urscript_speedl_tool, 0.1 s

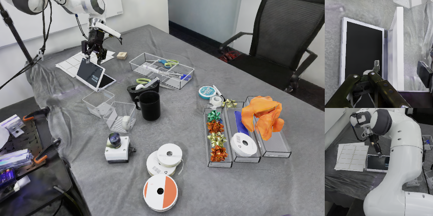R -376 514 910, -10 68 -73, -52 -66 -55, 62. Camera 611, -4 68 74, 100 6 0

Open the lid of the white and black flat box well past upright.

speedl(in_tool([0.000, 0.000, 0.000, 0.00, 0.00, 0.00]), a=5)
rq_move(76)
